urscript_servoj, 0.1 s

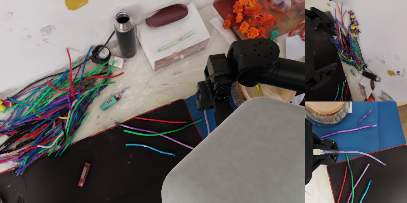R joints -21 -50 48 -114 37 -25 91, 259 -180 42, -16 4 -99, 30 95 -1, 5. L joints 33 8 59 -140 0 45 -77, 266 444 216, 74 -31 -60, -37 -93 1, 92. Camera 160 70 905, 23 -11 -97, -44 -90 0
servoj([-0.3732, -0.8724, 0.8344, -1.9880, 0.6379, -0.4299, 1.5877]) # right
rq_move(240) # right
servoj([0.5728, 0.1395, 1.0330, -2.4386, -0.0057, 0.7937, -1.3356]) # left
rq_move(0) # left

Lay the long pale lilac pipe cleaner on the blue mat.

servoj([-0.4017, -0.9118, 0.8260, -1.9584, 0.6006, -0.6115, 1.5912]) # right
rq_move(253) # right
